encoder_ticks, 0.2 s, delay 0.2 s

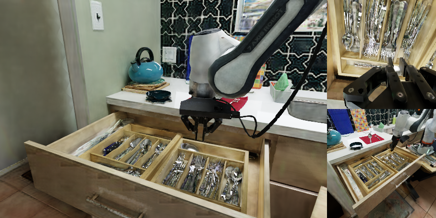R joints -26 -2 29 -144 -16 148 75, 485 2 -25, 11 -16 -98, 85 52 1, 21. Camera 140 527 298, 66 -67 -34, -71 -71 0
1752,2027,2379,404,1864,3735,2900,21

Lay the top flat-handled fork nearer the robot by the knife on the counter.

1777,2131,2385,399,1703,3798,3144,21
